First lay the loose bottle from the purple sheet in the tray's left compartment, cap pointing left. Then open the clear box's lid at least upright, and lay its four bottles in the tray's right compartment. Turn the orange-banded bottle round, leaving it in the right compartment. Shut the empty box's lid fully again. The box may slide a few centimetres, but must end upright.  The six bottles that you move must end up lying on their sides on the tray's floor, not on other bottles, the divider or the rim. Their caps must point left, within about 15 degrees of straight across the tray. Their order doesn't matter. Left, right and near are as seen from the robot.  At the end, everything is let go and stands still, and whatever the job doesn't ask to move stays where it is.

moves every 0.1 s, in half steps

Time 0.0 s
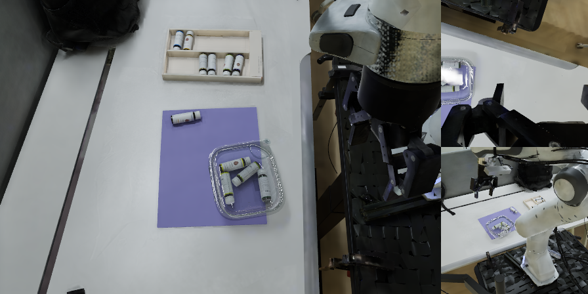C563 R540607293512596476520474406081e648535339

R486514515501500502460
R474528531503500501460
R442560565506500503460
R419588596507498505470
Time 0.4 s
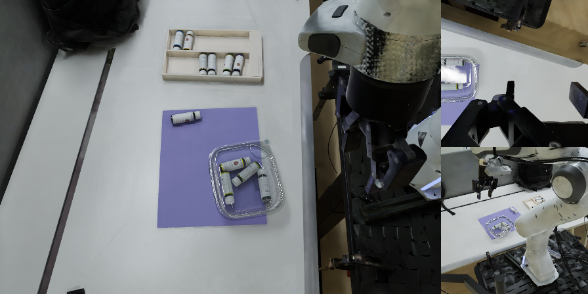C563 R536610297511597477520475405055e645534338

R399610622509498504480
R391622633509498504489
R387626638511496503500
R387628638511496503500
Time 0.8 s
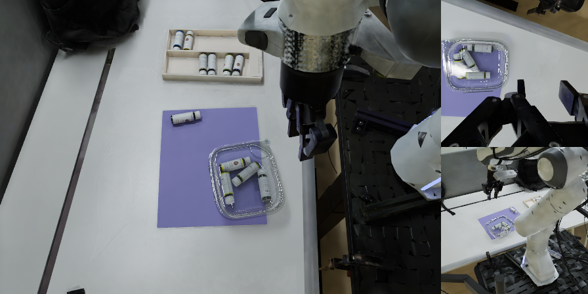C563 R521627315508598481521480404039e631528336

R386626636514496504500
R384624637514496504500
R382620636514496504500
R380620637513494502500
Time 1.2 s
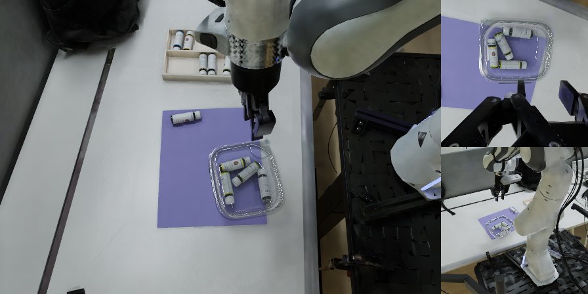C563 R505644333505599487522486403039e608525335

R379622640513494502500
R377624641513494502500
R377626641513494502500
R377626641514494504500
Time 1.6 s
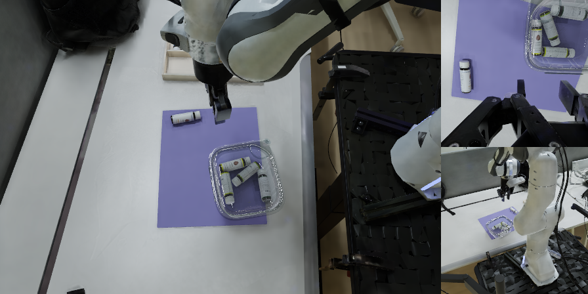C563 R489661352503600492523492403039e583529337

R382622633514496504500
R386616627511496503500
R400600607508496502500
R413586593506496503500
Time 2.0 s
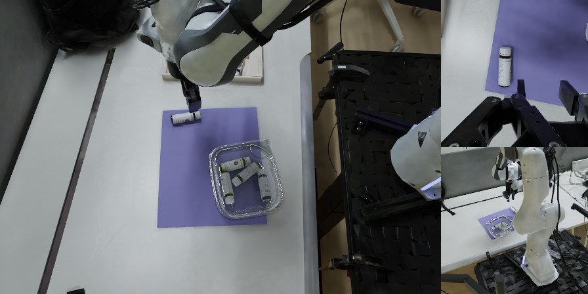C563 R474677369502600498525498403039e562539341

R433562568
R450544549
R467524530
R480510518
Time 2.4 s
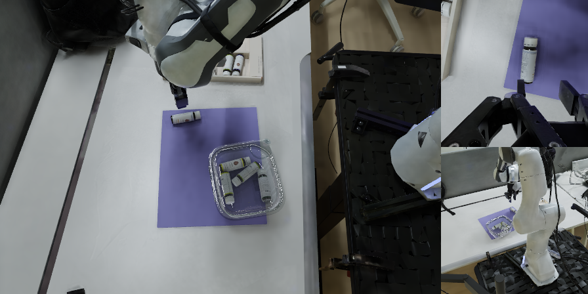C563 R468684376501600500525500403039e554546343

R490504510
R496500505
R498500505
R500502504
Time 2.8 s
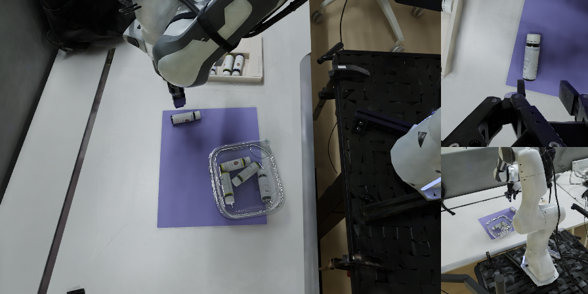C563 R466684377501600500526500403039e553546343

R500502504
hold
hold
hold
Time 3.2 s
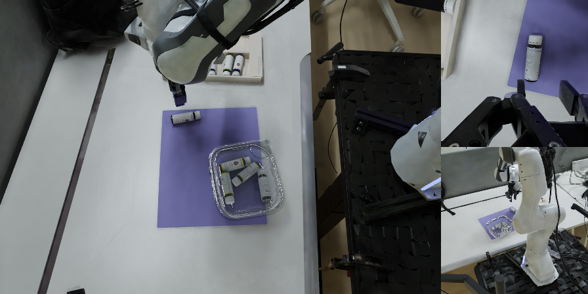C563 R467684378501600499526499403039e553546344

R500502496
hold
hold
hold
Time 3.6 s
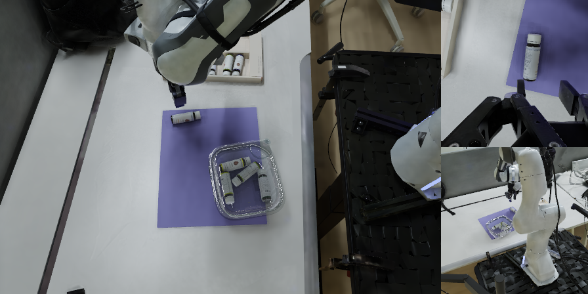C563 R467685377500600499526499403039e552547344

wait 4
R504520500502504499500
R507542501502506499500
R512568500502510499500
R514588501502512499500
R512590500502512499500
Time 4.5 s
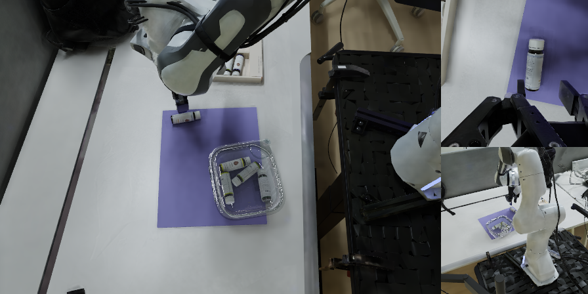C563 R468693377500600500523500403039e549550344

R508584502500508500500
R503566501500506500500
R498550501
R492536502
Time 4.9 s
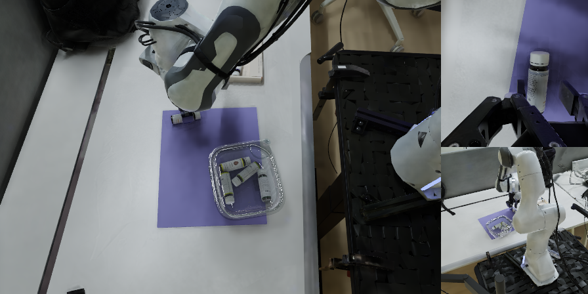C563 R470704377501600500521500402039e544556346

R489528501
R489524501
R492524502
R494518501
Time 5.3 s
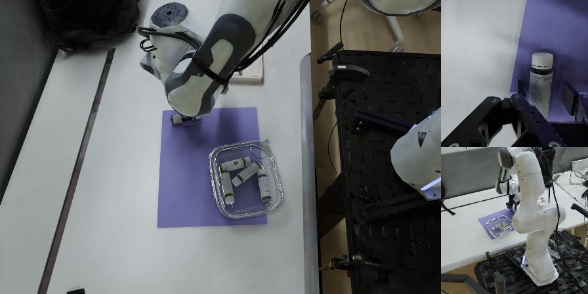C563 R469708377500600500520500402039e543558346

R494510501
R494504501
R494500501
R494500501
